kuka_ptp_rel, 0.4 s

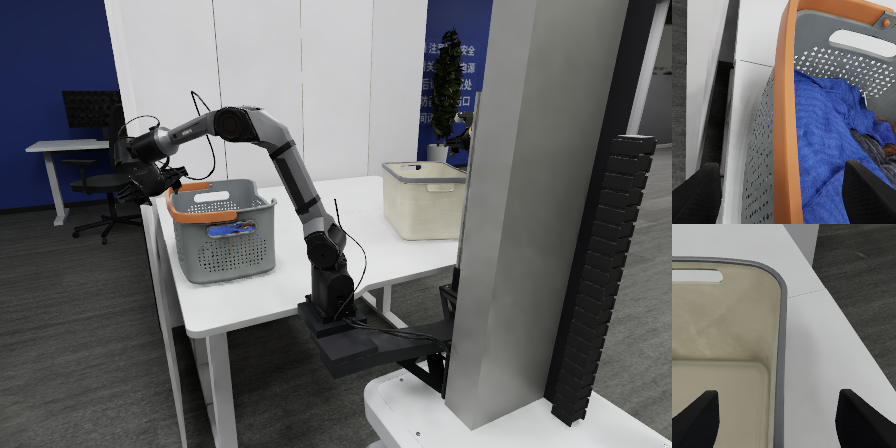R joints 1 74 -51 -50 25 58, 381 -374 276, 77 -29 -56, -34 -94 2, 61. L joints 54 117 -92 -61 62 71, 421 583 220, 78 -22 -58, -2 -94 33, 61. Camera -649 612 474, 85 -42 -32, -44 -90 0

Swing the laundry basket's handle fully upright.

R: GRIP(59.8)
L: PTP_REL {A1 -2.78, A2 1.50, A3 1.21, A4 1.97, A5 0.47, A6 -4.07}
L: GRIP(59.6)
